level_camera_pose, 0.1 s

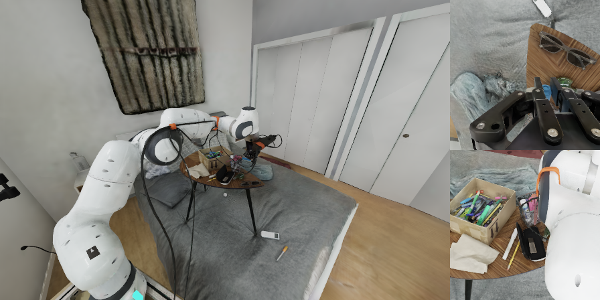R 180 442 815, 19 96 20, -79 27 -55, 17. Camera 614, 0 41 91, 100 1 0
R545610454519596520421527445017

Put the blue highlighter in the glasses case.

R536614448516596523409523467000
